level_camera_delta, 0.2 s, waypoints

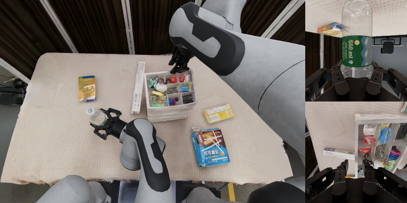R 91 577 387, -34 94 -4, 12 0 -99, 34. L -240 711 206, -87 17 46, -47 2 -88, 57. Camera 849, 1 93 37, 100 -1 0

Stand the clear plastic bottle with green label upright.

R500500500500500500501 L496499497498499501460
